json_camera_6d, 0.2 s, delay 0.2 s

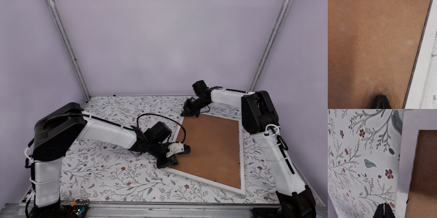R 107 32 905, -60 45 67, 73 65 22, 0. L 52 238 691, 64 59 50, 0 65 -76, 0. Camera 650, -2 -77 -63
{"right": {"position": [0.107, 0.032, 0.905], "rotation": [0.330, -0.620, 0.712, 0.730, 0.646, 0.223], "gripper": 0.000}, "left": {"position": [0.052, 0.238, 0.691], "rotation": [0.772, -0.485, -0.410, 0.004, 0.649, -0.761], "gripper": 0.000}}

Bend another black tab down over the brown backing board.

{"right": {"position": [0.114, 0.059, 0.924], "rotation": [0.322, -0.601, 0.732, 0.742, 0.640, 0.198], "gripper": 0.000}, "left": {"position": [0.041, 0.251, 0.695], "rotation": [0.805, -0.462, -0.372, 0.003, 0.630, -0.777], "gripper": 0.000}}
